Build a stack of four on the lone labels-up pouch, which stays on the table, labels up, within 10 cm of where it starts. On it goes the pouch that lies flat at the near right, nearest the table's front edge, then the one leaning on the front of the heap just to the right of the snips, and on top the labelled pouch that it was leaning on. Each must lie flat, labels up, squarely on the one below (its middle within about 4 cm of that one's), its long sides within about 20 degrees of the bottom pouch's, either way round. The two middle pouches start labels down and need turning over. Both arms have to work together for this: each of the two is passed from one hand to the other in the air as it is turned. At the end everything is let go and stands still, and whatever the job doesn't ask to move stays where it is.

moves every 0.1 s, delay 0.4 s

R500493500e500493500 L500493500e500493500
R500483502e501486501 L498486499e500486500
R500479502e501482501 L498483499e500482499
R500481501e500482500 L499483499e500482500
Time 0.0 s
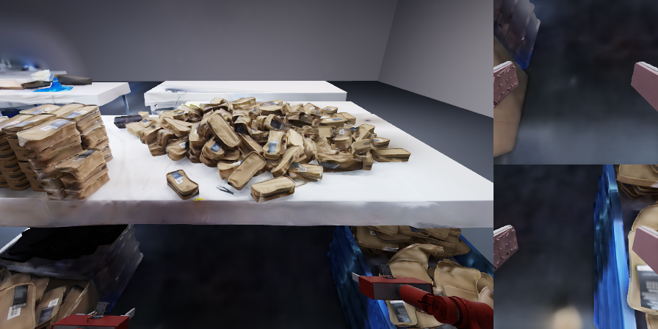C528 R599677380499568574600501500094e603636257 L392695360496570572600505501094e391639238 E500528

R501481501e500482500 L499482499e500482500
R501480502e501482501 L499482500e500482500
R500480502e501482501 L499483500e499482500
R500480501e500482500 L499483499e499482500
R500481501e500482500 L498482499e500482500
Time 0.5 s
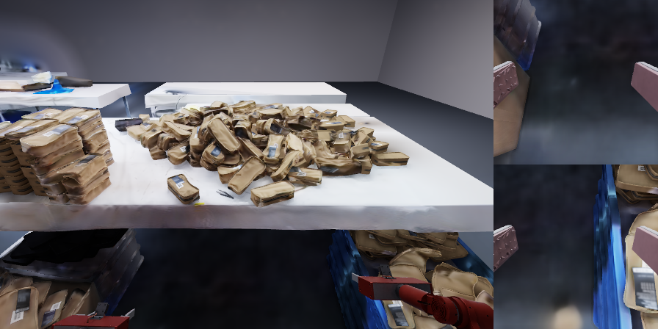C529 R603676380500568574600501499094e607636257 L397695361496570571600505500094e395639239 E500528

R500482501e500484500 L499483500e500484500
R500488501e501491501 L499491500e500491500
R500495501e501497501 L499497499e500497500
R501498501e500499501 L499500499e500499499
R500498502e500499501 Le500499500
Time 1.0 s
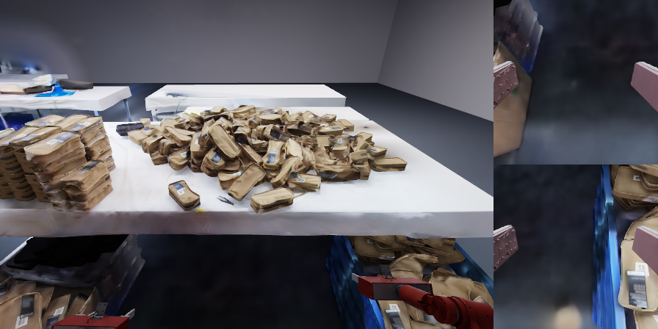C528 R602676377500567574600501499094e605637254 L395694358496570571600505500094e393640236 E500528

R500498502e501499501 Le500499500
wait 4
R495494498498504501500 L505492501499506501500
R491489495495507503500 L511483501499512501500
R485484493493509504500 L517475501498518501500
R484482492492512504500 L522470501497522502500
R480479492492514505500 L523466501497525503500
R479477491491514506500 L524465501497526503500
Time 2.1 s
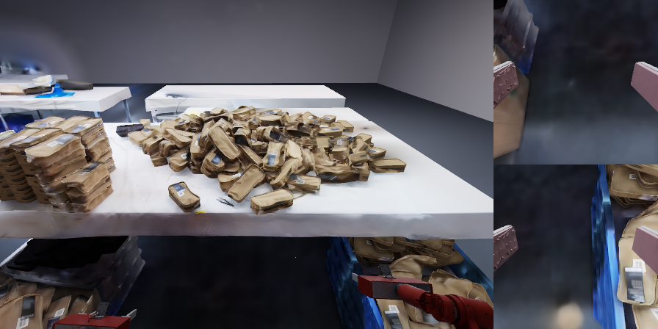C528 R601676379502570571600504494094e603637259 L399693361502571571600505492094e388638241 E500528

R478476490490515506500 L524464502497526503500
R477475490490515506500 L524464502497526503500
R476475490490515506500 L524464502497525503500
R477475490490516506500 L523463502497525503500
R477475490490515506500 L523463502497526502500
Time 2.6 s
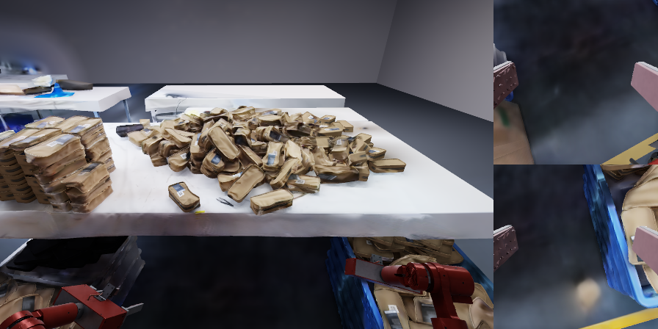C528 R590664373512583554593510464094e586632273 L414674361532575557583508444094e363625257 E500528

R477475490490515506500e488473532 L524463502497525502500
R478476490490515506500e493473530 L525462502497525503500
R480476490490514506500 L525462502497525503500
R480477491491513506500 L525462502497525502500
R481479492492513505500 L525463502497525502500
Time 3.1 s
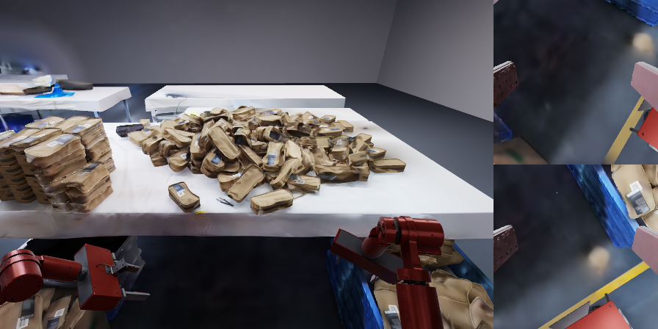C528 R580653367515592535578510439094e574621287 L425657362549580536550508414094e354607278 E500528

R483481493493512504500e498477519 L523466502497523501500
R485483493493510504500e502479517 L521468501497521501500
R488485494494508503500 L518473501498517502500
R488487495495508503500 L517476501499515502500
R490489495495507503500 L513482500499513501500
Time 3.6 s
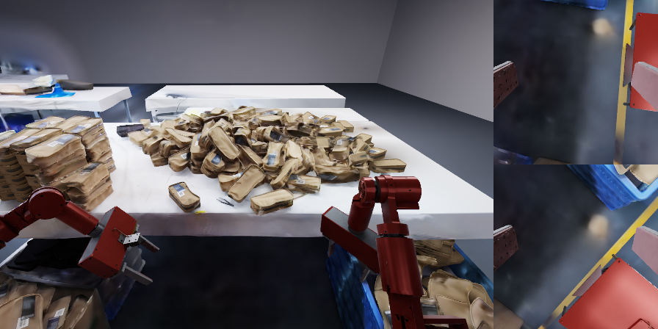C528 R569641362512598514558505419094e569606299 L438637363554584504502503400094e365590301 E500528

R492490496496505503500e504488509 L511485500499510500500
R495494498498503501500e506495506 L505492500499505500500
L502497500
hold
hold
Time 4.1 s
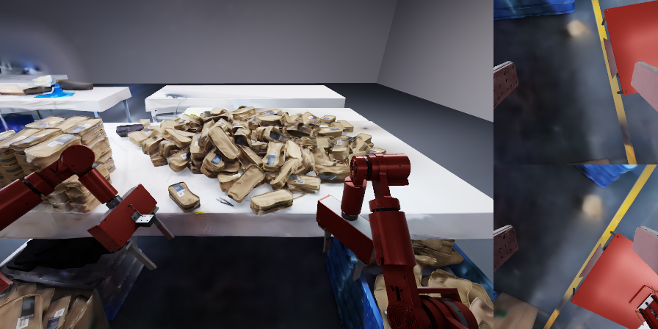C528 R564635359508600504548500412094e569599304 L444628363552585490480501402094e376581312 E500528

hold
E500603
E500603
E500560
E500514
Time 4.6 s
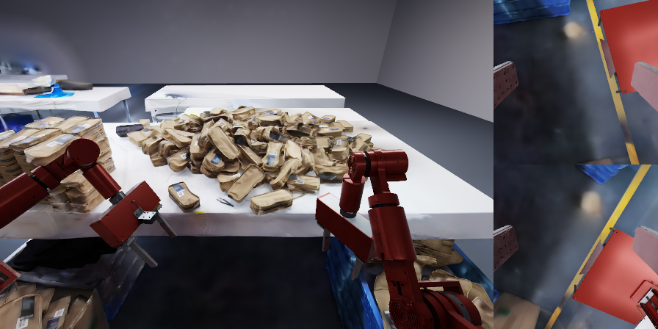C528 R564635359509600504547500412094e570598305 L445627363552585489478501402094e378579313 E500534

hold
hold
B505501499
B509503499
B514504499
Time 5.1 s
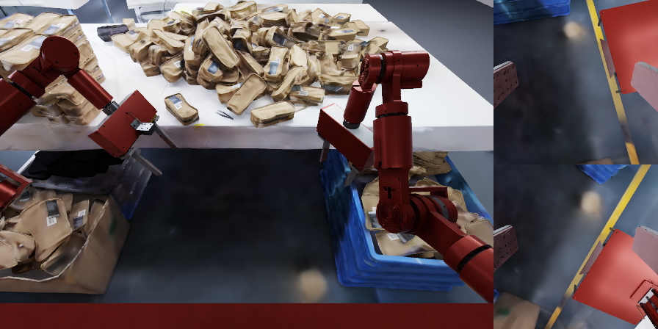C549 R566631357508600504548499412094e573594303 L447623359552585490479501402094e381575309 E500549

B517505500
B518505500
B518505500
B518505499
B518505499
B518506499
B518506500
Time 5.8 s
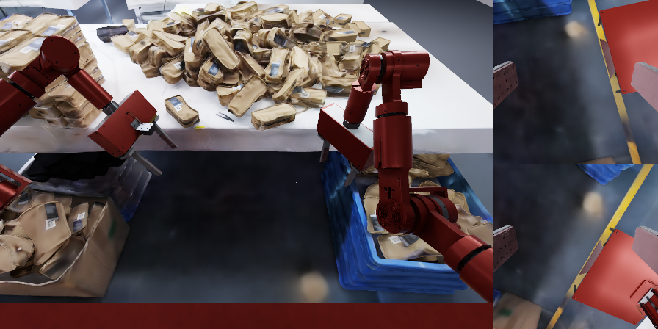C549 R566630357509600504546499411094e572593303 L448622362552585489477501403094e380574313 E500549

B518506500
B518505500
B518505499
B518505499
B518506500
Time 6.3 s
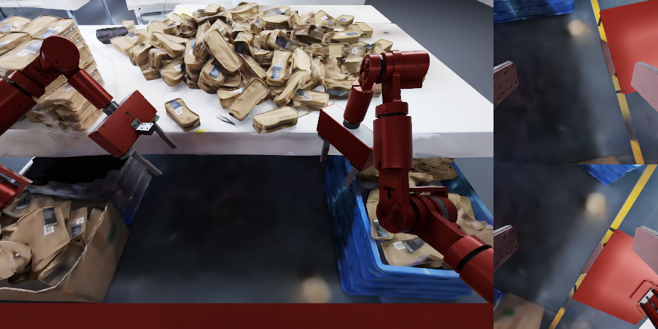C549 R563629360509600504547499412094e569592306 L444621363552585489478501402094e377572313 E500549

B518506500
B518506499
B518505499
B518505499
B518505499
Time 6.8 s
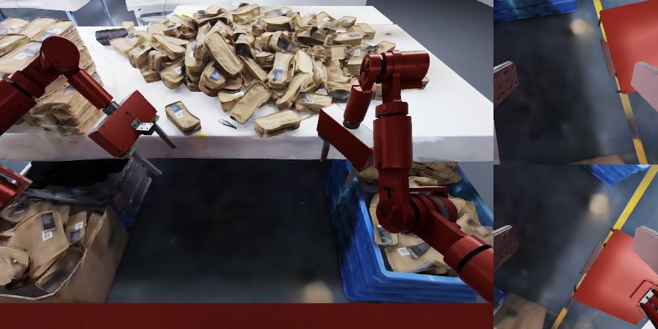C549 R562631359509600504547499412094e568595305 L443623362552585489479501402094e376575312 E500549

B518506500
B518506500
B518506499
B518505499
B518505499
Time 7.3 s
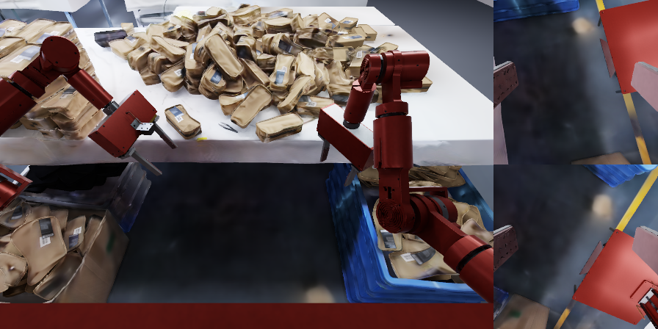C549 R564630358509600504547499412094e570594304 L446622362552585489478501402094e378574312 E500549

B518505499
B518505500
B518506500
B518506499
B518506499
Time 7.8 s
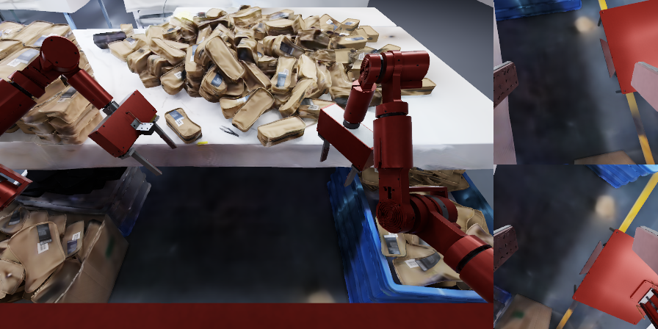C549 R564630357509600504546499411094e570593303 L446622362552585489477501403094e378574312 E500549

B518506500
B518505500
B518505499
B518505499
B518505499
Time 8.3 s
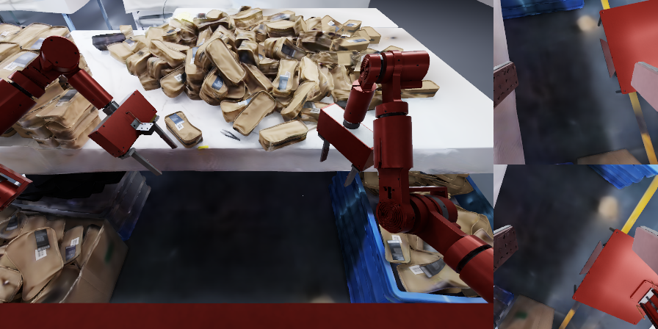C549 R562631358509600504546499411094e568594304 L444623363552585489477501403094e376575313 E500549

B518506499
B518506500
B518506500
B518505499
B518505499
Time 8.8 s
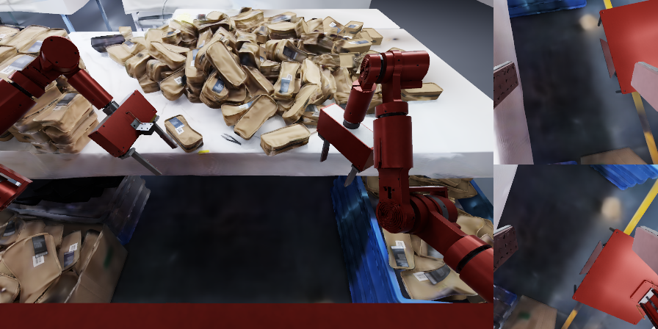C548 R561632361509600504546499411094e567595307 L443624366552585489478501402094e376576316 E500549

B518505500
B518506499
B518506499
B518506499
B518505500
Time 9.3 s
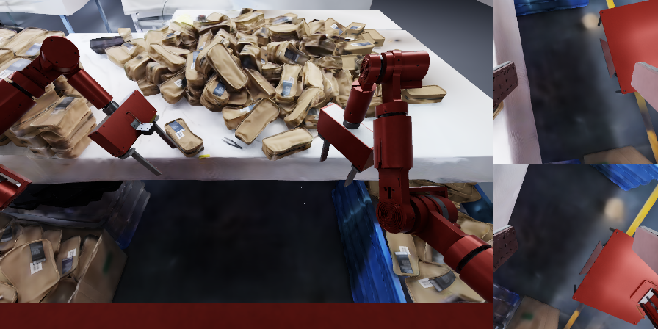C548 R564631360509600504546499411094e569594306 L445623365552585489477501403094e378574315 E500549

B518505500
B518505499
B518506499
B518506499
B518506499
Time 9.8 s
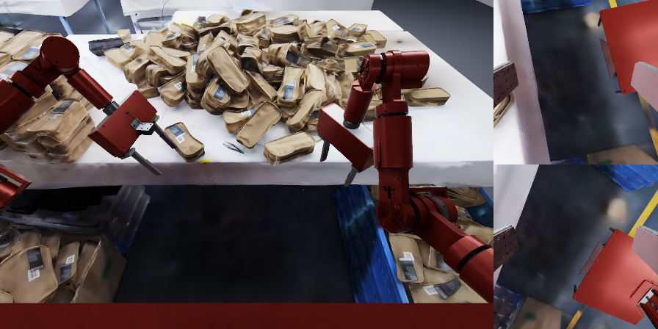C549 R561629358509600504546499411094e567592303 L443621362552585489478501402094e376572312 E500549

B518505500
B518505500
B518505499
B518506499
B518506500
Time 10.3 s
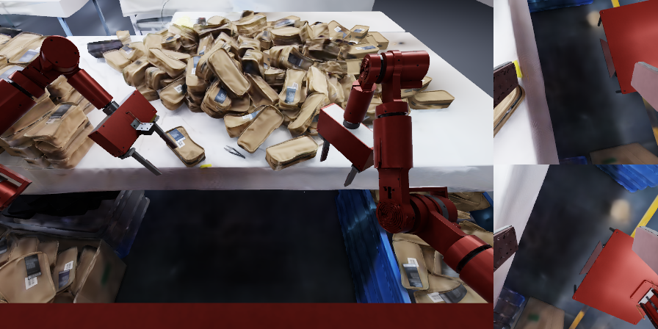C549 R564631358509600504547499412094e570594304 L445623362552585489478501402094e378575312 E500549

B518506500
B518505499
B518505499
B518505499
B518506499
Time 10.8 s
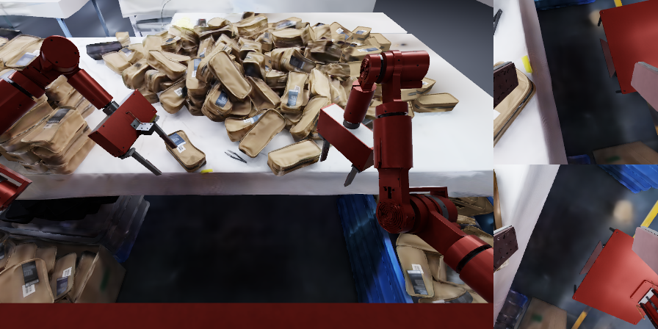C549 R565629357509600504547499412094e571593303 L446622361552585489478501402094e379573311 E500549

B518506499
B518506500
B518505500
B518505499
B518505499
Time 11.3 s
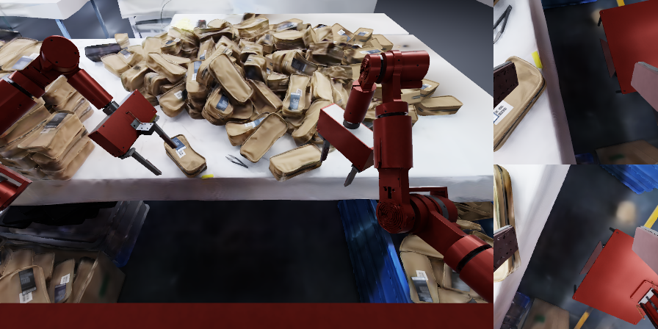C549 R564628357509600504547499412094e570591303 L445620360552585489479501402094e378572310 E500549

B518506500
B518506499
B518506499
B518505499
B518505499
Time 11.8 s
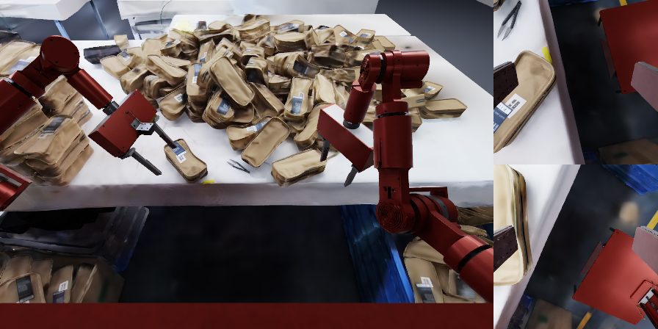C549 R560630359508600504548499412094e567593305 L442622362552585490479501402094e375574311 E500549

B518505500
B518506500
B518506500
B518506499
B518505499
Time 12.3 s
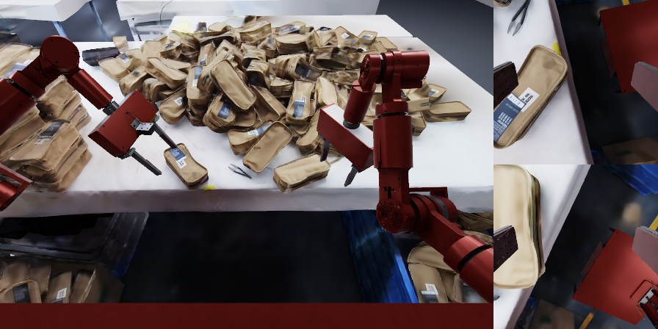C549 R564631359509600504547499412094e570594305 L445623363552585489478501402094e378574313 E500549

B518505499
B518505500
B518505499
B518506499
B518506500
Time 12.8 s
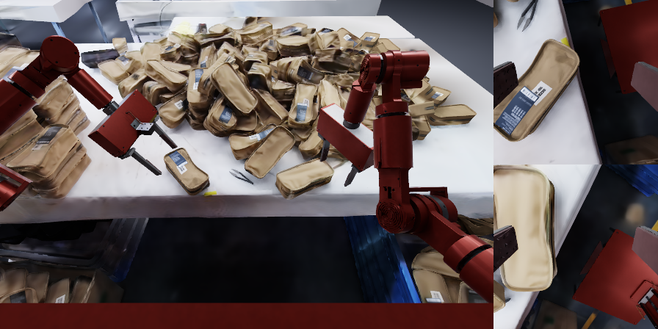C548 R566628358509600504546499411094e572591303 L448620363552585489477501403094e380572313 E500549

B518506500
B518506499
B518505499
B518505499
B518505499
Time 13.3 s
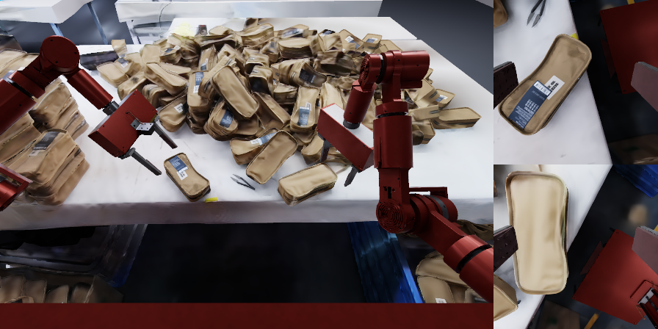C549 R562627358509600504546499411094e567591303 L444619363552585488477501403094e376571314 E500549

B518505499
B518506500
B518506500
B518506499
B518506499
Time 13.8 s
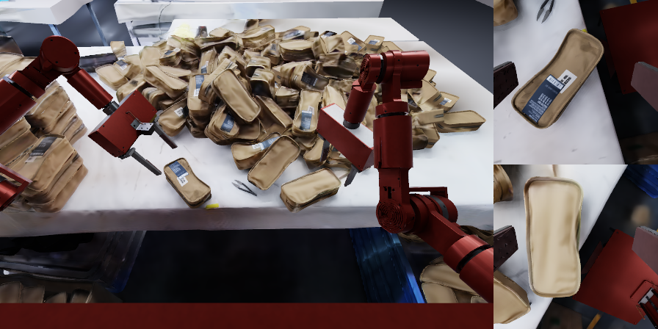C549 R563632357509600504545499411094e568595302 L445624363552585488476501403094e376575314 E500549

B518505499
B518505499
B513504500
B509503500
hold
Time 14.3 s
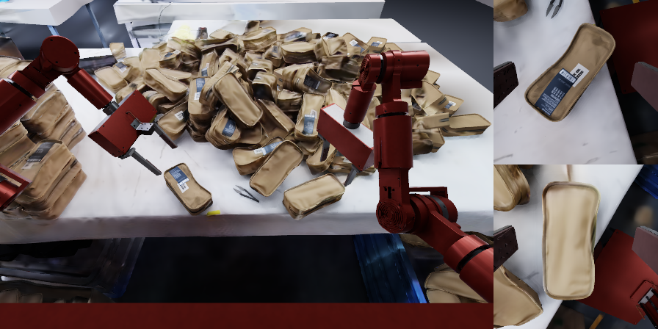C549 R562632359509600504547499412094e569595305 L444624363552585489478501402094e377576312 E500549

hold
hold
hold
hold
R496510496
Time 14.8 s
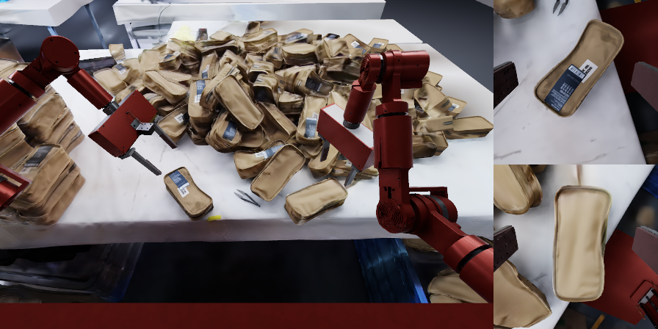C550 R564629356509600504546499411094e569593301 L446621361552585489477501403094e378573311 E500549

R492519491501500500500
R489527487
R488531487501500499500
R491533491e504522485
R495532495e510519489
R500529498
R501526499
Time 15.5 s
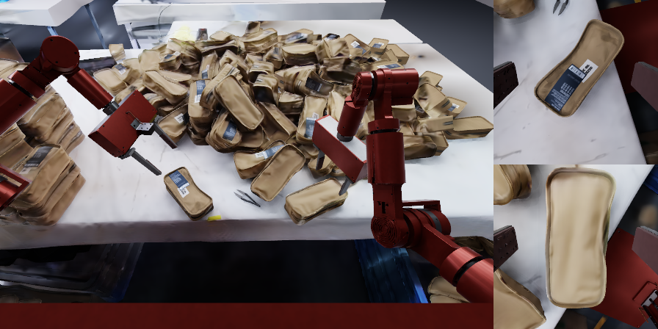C550 R559641352509599506546501411094e568600296 L446621361552585489477501403094e378573311 E500549

R501522500
R500519500
R500510500e508505499
R500502500e508502502
hold
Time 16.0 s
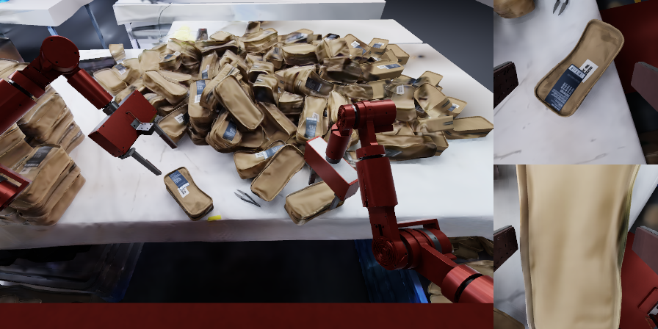C550 R559653351509599506546501411094e570607291 L446621361552585489477501403094e378573311 E500549

hold
hold
R501500500500500500460 L504497500502500496500
R500500500500500500460 L507494500504501492500
R500500500500500500460 L509492500505501489500
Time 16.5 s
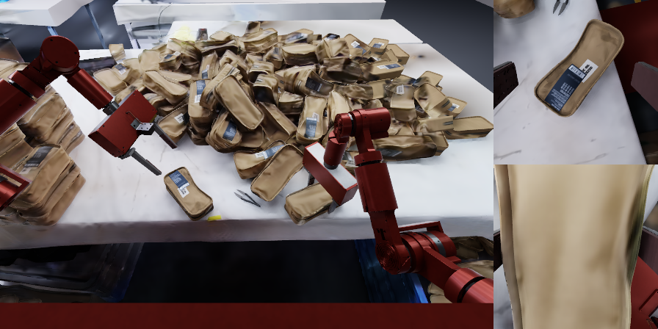C550 R559656351509599506546501411094e572609290 L446621361552585489477501403094e377574311 E500549

R500500500500500500460 L511491499506501487500
R500500500500500500460e508501503 L513491499507501484500
R500499500500500500460e509501503 L514490499507501483500
R501489501 L514489499507502483500
R500479502 L515489499508502482500
